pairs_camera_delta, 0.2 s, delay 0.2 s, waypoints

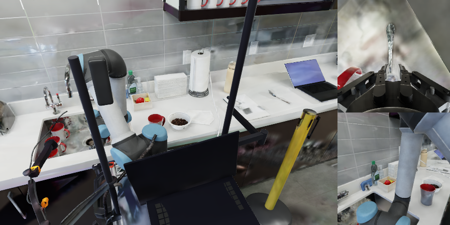R -444 244 1412, 0 81 58, -33 55 -77, 28. Camera 885, 0 -81 -58

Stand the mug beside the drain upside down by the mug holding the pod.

position x=+1 y=-66 z=-15 rotation rx=-1.7 ry=+5.5 rz=+4.6 grip=+6
